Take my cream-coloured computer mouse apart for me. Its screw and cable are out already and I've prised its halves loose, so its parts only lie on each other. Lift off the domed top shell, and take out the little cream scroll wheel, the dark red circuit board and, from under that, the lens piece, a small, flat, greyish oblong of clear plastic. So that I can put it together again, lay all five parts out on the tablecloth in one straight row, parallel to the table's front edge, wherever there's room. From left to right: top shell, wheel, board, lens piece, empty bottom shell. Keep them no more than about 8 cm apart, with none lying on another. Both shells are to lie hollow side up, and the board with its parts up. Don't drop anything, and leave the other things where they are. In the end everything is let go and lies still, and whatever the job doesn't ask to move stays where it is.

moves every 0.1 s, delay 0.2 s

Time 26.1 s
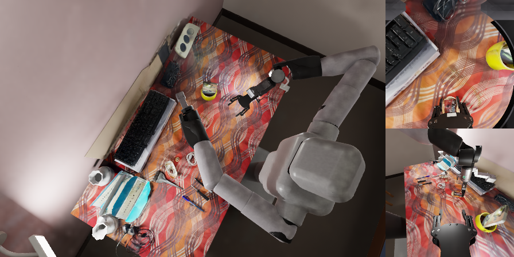C579 R548765325429553454446500584063e667693355 L491809317497600507592500540044e519714242

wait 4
L501501501500500500494
L501501501500500500494
L502501500500500500488
L502501500500500499488
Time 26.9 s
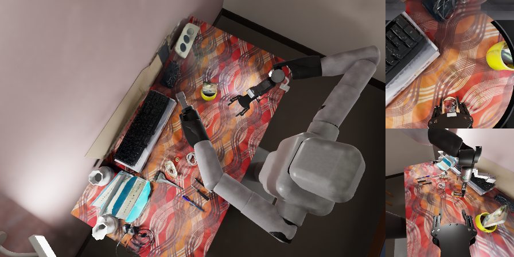C579 R548765325429553454446500584063e667693355 L491809317497600507592500540040e519715242

L502501500500500499488
L501501500500500500494
L501501500500501500494
L502501500500500500494
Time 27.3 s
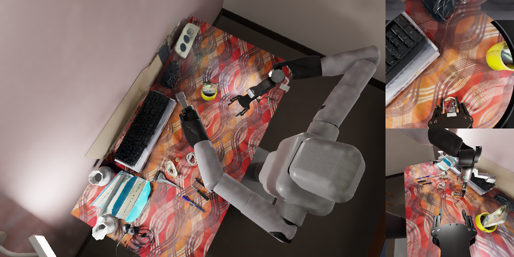C579 R548765325429553454446500584063e667693355 L491809317497600507592500540038e519715242

L501501499500500500504
hold
hold
hold
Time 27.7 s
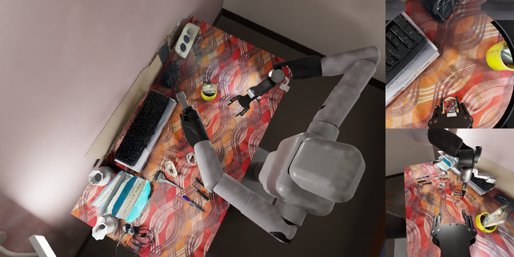C579 R548765325429553454446500584063e667693355 L492809317497600507592500540038e519715242

hold
hold
L501492499
L501483499
L497473494499505500500
